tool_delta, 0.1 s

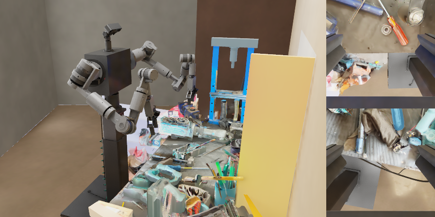R -49 692 1516, 17 98 2, -17 5 -98, 74. L 212 717 2092, -1 100 0, -36 -1 -93, 74. Camera 925, 0 34 94, 100 0 0

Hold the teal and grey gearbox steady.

R505442500502506495500 L511528499501500502500
